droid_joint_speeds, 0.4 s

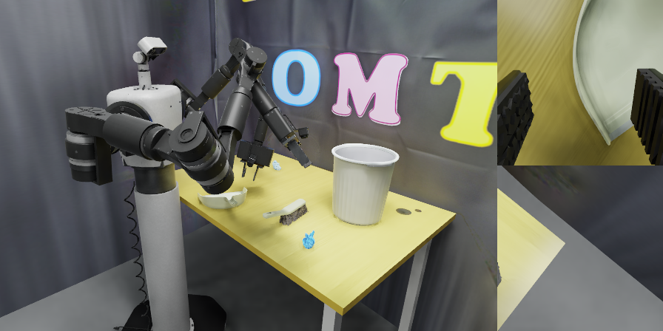R joints -6 63 41 -106 36 132 40, 568 -371 358, 58 -42 -70, -17 -90 40, 80. L joints -46 93 62 -101 5 -47 -107, 377 91 123, -24 -16 -96, -96 19 20, 43. Camera 504 -1153 627, -10 93 -34, 99 10 0

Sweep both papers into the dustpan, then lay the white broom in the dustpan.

[0.06, 0.11, -0.87, -0.07, -0.80, -0.46, 0.90, 0.00, 0.00, 0.00, 0.00, 0.00, 0.00, 0.00, 0.00, 0.45]
